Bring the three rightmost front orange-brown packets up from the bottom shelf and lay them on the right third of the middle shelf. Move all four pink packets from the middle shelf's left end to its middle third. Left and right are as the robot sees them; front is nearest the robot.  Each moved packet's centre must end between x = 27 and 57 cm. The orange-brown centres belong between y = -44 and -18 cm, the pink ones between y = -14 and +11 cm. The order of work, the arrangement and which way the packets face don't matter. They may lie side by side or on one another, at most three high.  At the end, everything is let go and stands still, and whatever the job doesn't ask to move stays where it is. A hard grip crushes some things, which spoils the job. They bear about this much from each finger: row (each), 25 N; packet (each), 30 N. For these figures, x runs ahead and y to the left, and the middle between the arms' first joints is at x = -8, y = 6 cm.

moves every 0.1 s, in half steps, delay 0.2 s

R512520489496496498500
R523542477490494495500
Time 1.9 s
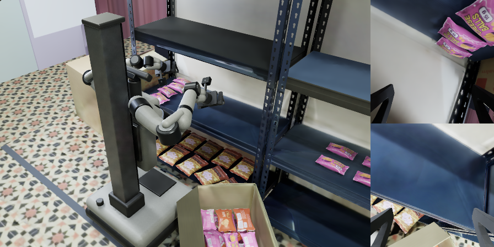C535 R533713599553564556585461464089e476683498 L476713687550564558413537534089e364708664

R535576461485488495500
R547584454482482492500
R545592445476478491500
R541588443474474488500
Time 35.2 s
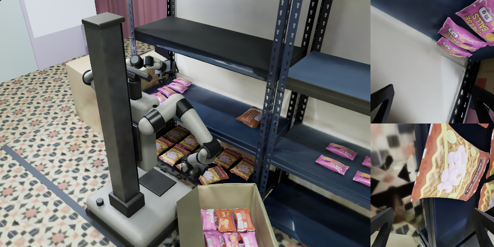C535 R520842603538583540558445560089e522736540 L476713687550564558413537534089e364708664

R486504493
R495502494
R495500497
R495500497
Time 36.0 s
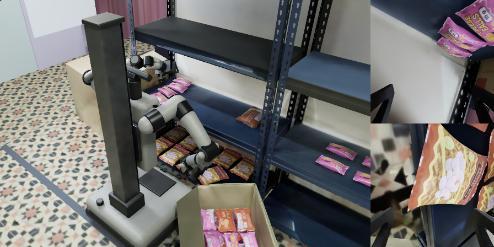C535 R520845606541582541558442558089e520741540 L476713687550564558413537534089e364708664

hold
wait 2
R511520504502498499500
R522540507505498496500
R527552513506498495500
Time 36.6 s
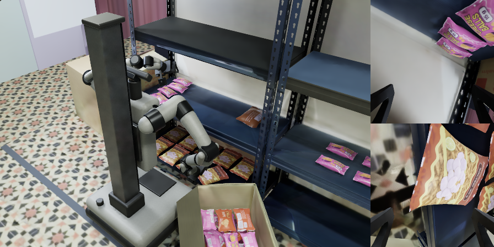C535 R520845605540582541557443559089e519742540 L476713687550564558413537534089e364708664

R524550524509498495500e470548499
R519536528513498491500e465552493
R511530519516498488500
R505522514521498484500
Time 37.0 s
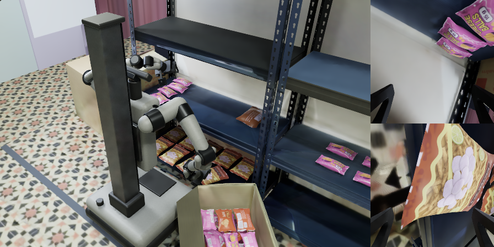C535 R527854608545578545553437557089e515749541 L476713687550564558413537534089e364708664

R515510524526500478500
R509508519523500480500
R485514510518500490500
R480512504510500496484
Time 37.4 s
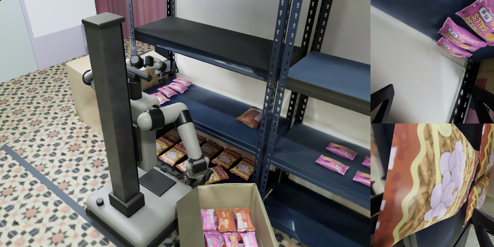C535 R533856612555563555542422547089e506759537 L476713687550564558413537534089e364708664

R493502501504500499484
R500496506503498500477e476510484
R505494506503498500486e472512480
R499500498501500502478
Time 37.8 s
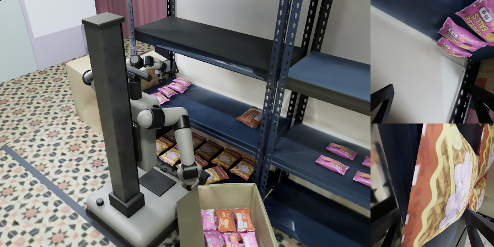C535 R529859612557559558541419543072e498765534 L476713687550564558413537534089e364708664

R484504500500500503486
R500494503500500500482
R507486502502500499489e470508478
R507488499502500499494e470508478
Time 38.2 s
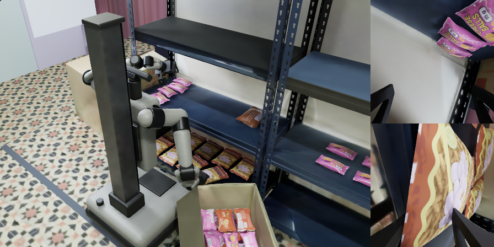C535 R529858613556558559540419542040e495766532 L476713687550564558413537534089e364708664

R503500492
R496504495
hold
hold
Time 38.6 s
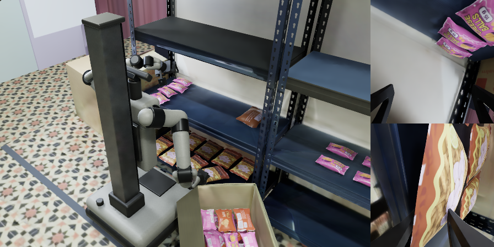C535 R531856614557557559539418541032e492767530 L476713687550564558413537534089e364708664

hold
R506498498
R506496500
R504496502
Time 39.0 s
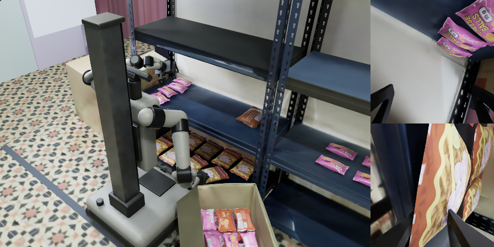C535 R530857613557558559540418542032e492767529 L476713687550564558413537534089e364708664

hold
hold
R501500502500500500495
R500500500500500500495
R500500500500500500494
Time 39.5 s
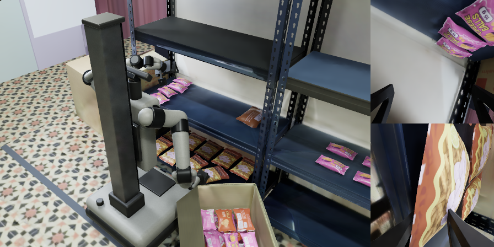C535 R530856613557557559539418542031e491767529 L476713687550564558413537534089e364708664

R500500500500500500494
R500502500500500500494
R499502498498500501494
R499502498498500501495
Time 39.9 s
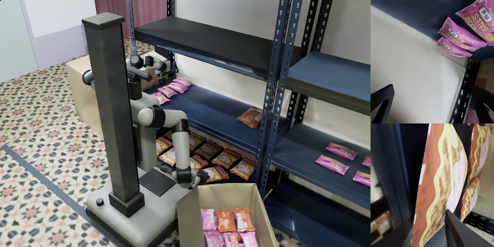C535 R531856613557557559539418542026e492767529 L476713687550564558413537534089e364708664

R499502498498500501507
hold
hold
hold
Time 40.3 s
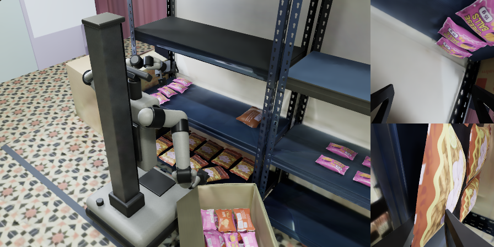C535 R531855614557557560539418541025e492767529 L476713687550564558413537534089e364708664

hold
hold
R500474497502498499500
R500444497503496497500
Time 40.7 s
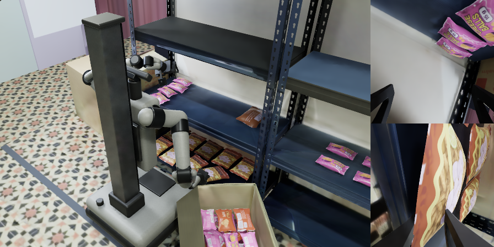C535 R531855614557557560539418541025e492767529 L476713687550564558413537534089e364708664

R498412486502492499500
R499396474500490503507e548422434
R498384459492480512500e586372438
R495380443483474520500
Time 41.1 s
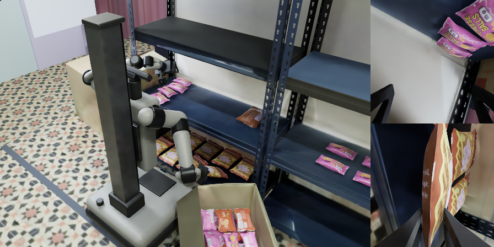C535 R530846614554557562539418541023e496761524 L476713687550564558413537534089e364708664

R497376436479468521507
R501364438479466521500e622232566
R501354441480466523500e567224580
R518344444485472516507e496246556
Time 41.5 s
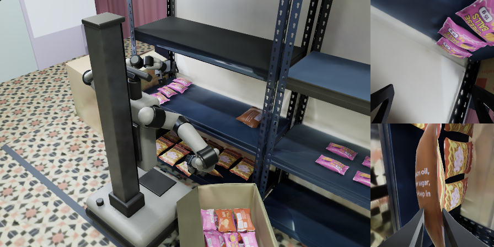C535 R526822603531572562545431557019e517725518 L476713687550564558413537534089e364708664

R530348455491480508500
R518358457492484509500
R516358457494486508500
R517360453492490507500
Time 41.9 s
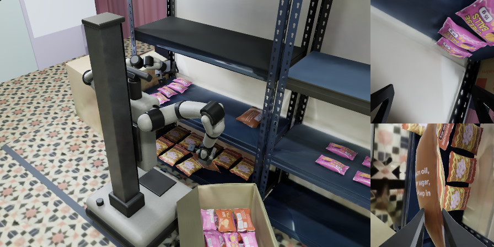C535 R525795590507582557543446572018e518678528 L476713687550564558413537534089e364708664

R515364450492494507500e370398491
R513366448494494505500e368426483
R522362452496494501500
R517362453494494502500
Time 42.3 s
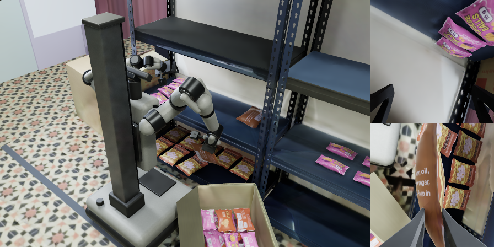C535 R525769580494586551542456579018e496654530 L476713687550564558413537534089e364708664

R526364456502498499500e406474489
R535366464508502493500e421492476
R553380494524508482500
R566396514534512473500
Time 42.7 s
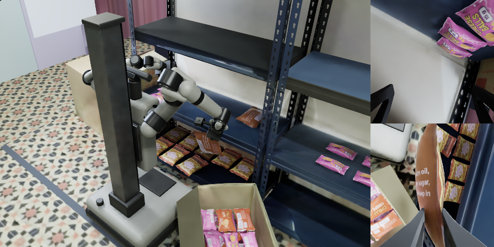C535 R528742570490587548540459582018e477646529 L476713687550564558413537534089e364708664

R568430544539512469500
R562460568536510468500e500540439
R550506597532504470500e530550437
R542530620529498469500
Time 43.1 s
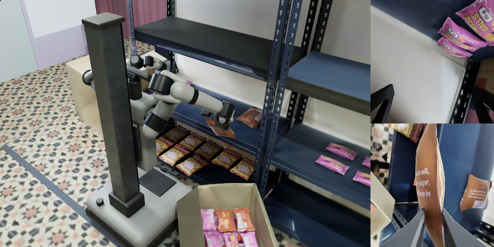C535 R541725573510576564538437568018e471648523 L476713687550564558413537534089e364708664

R530550625526494475500
R524560615523496477500
R518562585518496484500e589558489
R507560563516496491500e577560491
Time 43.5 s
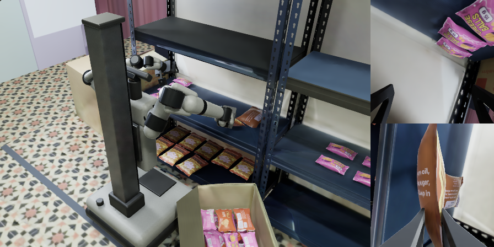C535 R551732593526560575523420556018e482657515 L476713687550564558413537534089e364708664

R514542541513498491507
R514530531512498492500
R509518513507500496540
R503508503504500499540
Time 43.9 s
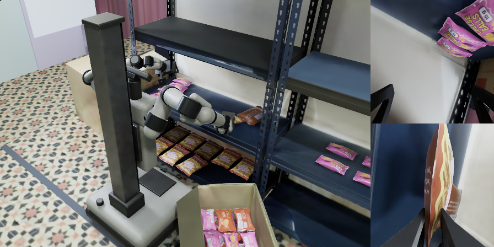C535 R553744604527553580518415550017e496666515 L476713687550564558413537534089e364708664

R501494504504500499532
R503492503504500499513
R503492503503500497505
R503494503
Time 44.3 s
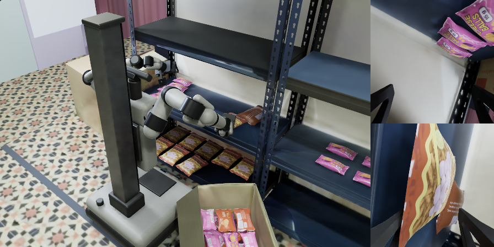C535 R554747605527552581517414549059e499668516 L476713687550564558413537534089e364708664

R500494503
R500496503
hold
hold
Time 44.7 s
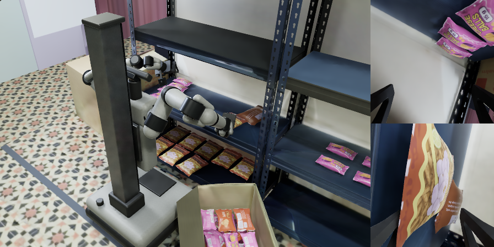C535 R554747605528551582517414548061e499668516 L476713687550564558413537534089e364708664

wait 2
R492496475
R483494451
R471500419495502507529
R465502408492504509529e422484472
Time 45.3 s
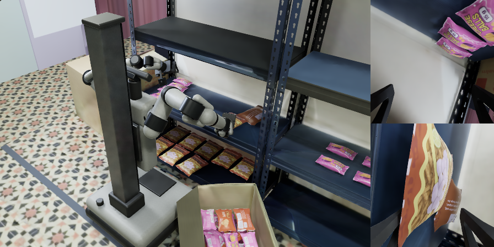C535 R553746602528550582516413547061e497667515 L476713687550564558413537534089e364708664

R461526404477512523516e422490472
R464542410464518532500
R460558436465518530500
R449574457470516529500
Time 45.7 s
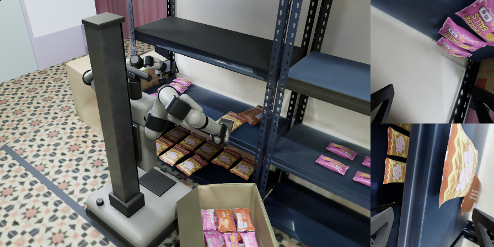C535 R546750584526563573529422556089e485664511 L476713687550564558413537534089e364708664

R442602492472516522500
R444612517474514512500e546534497
R436616548480508507500e579556500
R444604567486504499500
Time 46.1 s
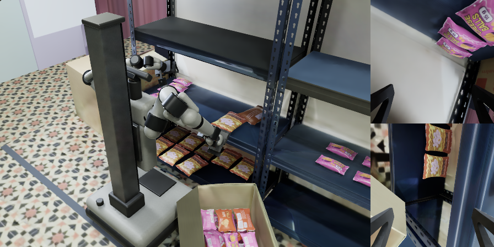C535 R540763577525578557546439564089e483662512 L476713687550564558413537534089e364708664

R447596579492500497500
R430608572493500501500
R429606573496500501500
R424606574497500503500
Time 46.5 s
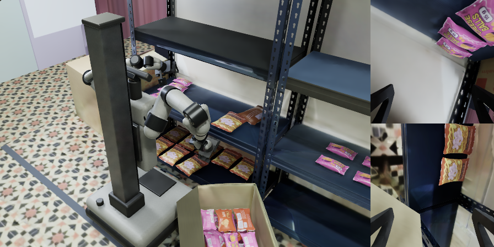C535 R529788588530585544550447569089e505679517 L476713687550564558413537534089e364708664

R429606570498502501500
R430602575e551654591
R423602573503500503500e523654584
R425598576504498502500
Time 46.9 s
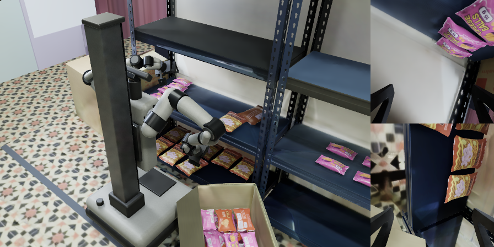C535 R519805601533585542550447569089e523703530 L476713687550564558413537534089e364708664

R423598576505500503500
R423598570504500502500
R429588568506500500500e443626542
R433580564e435610533
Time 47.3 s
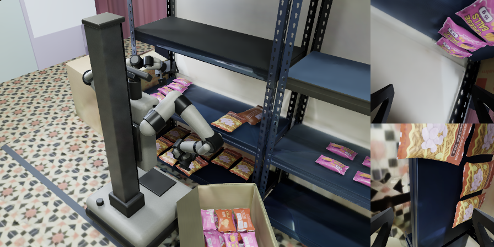C535 R505828617534584543550445567089e523735546 L476713687550564558413537534089e364708664

R446566539500502503500
R460550521
R481522514
R498508504e490510495
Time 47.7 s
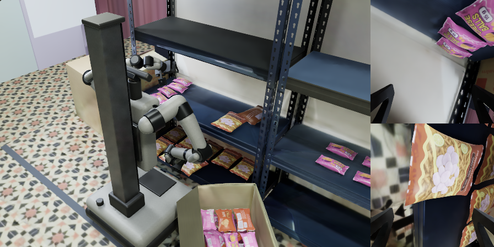C535 R495841627535582546549442565089e514753553 L476713687550564558413537534089e364708664

Re495504491
R498504494
R495506491
R496506493
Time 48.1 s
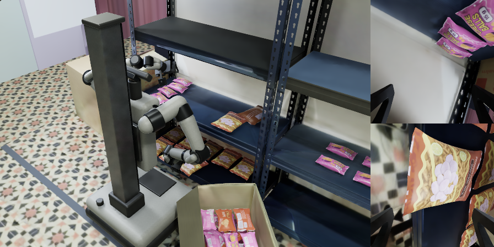C535 R494843631535581547549441565089e511756554 L476713687550564558413537534089e364708664

R498504494
R499502496
hold
hold
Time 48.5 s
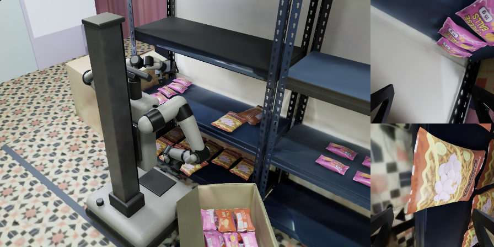C535 R493844630535581546549442565089e511756554 L476713687550564558413537534089e364708664

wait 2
R508520506502498499500
R516540510503496497500
R523554511503496495500
R518550521505494496500
